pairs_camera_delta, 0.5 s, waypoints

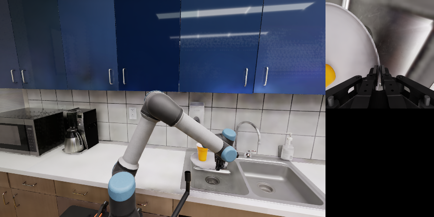R 364 392 1068, -6 86 51, 15 51 -85, 6. Camera 681, 0 -98 -20

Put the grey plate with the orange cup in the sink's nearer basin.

position x=+41 y=+121 z=+18 rotation rx=+0.0 ry=+1.3 rz=+0.4 grip=-6
